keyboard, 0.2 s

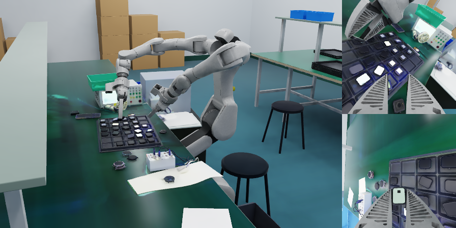R -289 680 1810, 1 77 -64, -21 63 75, 36. L -110 674 1865, -48 68 56, 47 -34 81, 50. Camera 806, 0 34 94, 100 0 0

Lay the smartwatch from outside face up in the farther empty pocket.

R> a17 f17 s14 i9 e1 j8 x13 L> d15 f18 w6 k7 q2 l5
